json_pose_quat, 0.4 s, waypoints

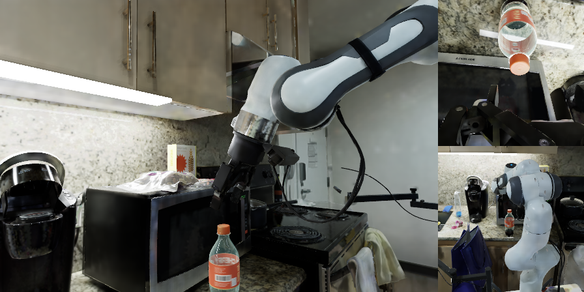R 590 24 271, 42 -1 -91, 2 100 0, 88. Camera 321 524 375, 49 -87 6, -87 -49 -1
{"arm": {"position": [0.590, 0.024, 0.271], "rotation": [0.216, 0.008, 0.976, -0.001], "gripper": 0.088}}

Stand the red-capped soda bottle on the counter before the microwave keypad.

{"arm": {"position": [0.605, 0.009, 0.213], "rotation": [0.216, 0.007, 0.976, -0.003]}}
